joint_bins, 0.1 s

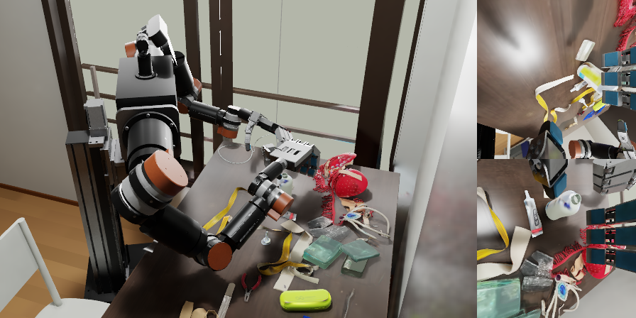R joints 132 -94 55 76 -139 26 -21, 465 -94 185, 5 6 -100, -97 -23 -6, 49, tips -99 -61 139, -108 -124 141, -81 -140 137, -55 -157 134. L joints -104 -71 -56 81 -134 -30 -107, 398 117 143, -45 -48 -75, 85 -49 -19, 89, tips -102 51 143, -125 157 144, -96 171 142, -67 185 140. Camera 68 -1616 1316, 12 82 -56, 99 -14 0

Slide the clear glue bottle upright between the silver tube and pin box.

done
